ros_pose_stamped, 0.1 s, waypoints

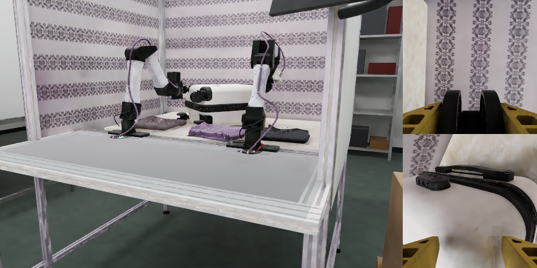R 530 -172 202, 48 48 -73, -54 -50 -68, 50. L 454 295 182, 91 40 -5, 4 5 100, 43. Camera -1213 -687 312, 88 44 -20, 45 -89 0
right_pose: {position: {x: 0.5299, y: -0.1717, z: 0.2018}, orientation: {x: -0.855, y: 0.368, z: -0.135, w: 0.340}}
right_gripper: {position: 0.0502}
left_pose: {position: {x: 0.4539, y: 0.2951, z: 0.1820}, orientation: {x: 0.388, y: 0.613, z: 0.571, w: 0.385}}
left_gripper: {position: 0.0430}

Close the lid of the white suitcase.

right_pose: {position: {x: 0.5388, y: -0.1673, z: 0.2038}, orientation: {x: -0.861, y: 0.344, z: -0.130, w: 0.352}}
right_gripper: {position: 0.0500}
left_pose: {position: {x: 0.4414, y: 0.2620, z: 0.1840}, orientation: {x: 0.439, y: 0.589, z: 0.538, w: 0.414}}
left_gripper: {position: 0.0000}
